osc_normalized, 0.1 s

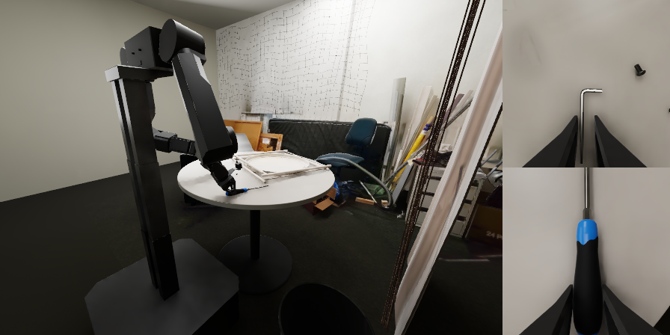R 172 -238 19, 47 -16 -87, -32 -95 0, 29. L 305 64 14, 50 8 -86, 17 -99 1, 17. Camera -384 -854 409, 71 63 -31, 67 -75 0

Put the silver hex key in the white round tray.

[0.000, 0.000, 0.000, 0.000, 0.000, 0.000, 1.00, 0.000, -0.003, 0.000, -0.004, -0.005, -0.004, 1.00]
